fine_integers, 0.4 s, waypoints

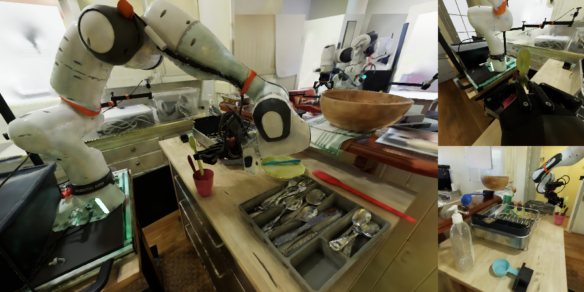R 351 -178 154, -66 70 -29, 73 68 -2, 15. Camera 182 -650 426, 42 79 -44, 87 -49 -5
35069,-17785,15390,-7753,-17344,-5458,1500

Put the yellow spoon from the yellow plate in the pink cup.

35839,-18439,12319,-7705,-17599,-5577,19
